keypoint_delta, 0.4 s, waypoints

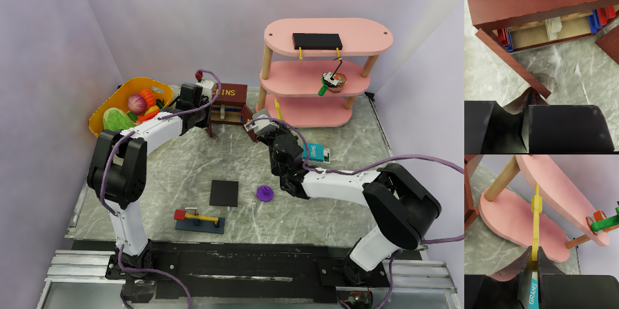R 161 641 541, -1 3 100, 70 -71 3, 6. L -92 729 635, 25 62 74, 95 0 -31, 0. Camera 846, 1 83 55, 100 -1 0

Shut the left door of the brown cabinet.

R569495459487516495487536498 L531508542503480515503480514
